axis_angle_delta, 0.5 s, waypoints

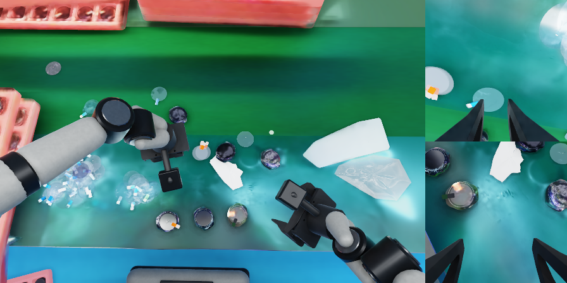R 351 -261 78, 32 53 -79, 85 -52 0, 68. L 482 0 52, 1 -1 -100, -24 97 -1, 23. Camera 257 -121 794, 32 2 -95, 1 -100 -2

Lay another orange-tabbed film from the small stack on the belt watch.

right position: 0.0 -0.1 0.0; gripper: 6.9
left position: 0.3 -2.6 -0.2; rotation: 0.99 0.00 0.12 0.9; gripper: 2.4
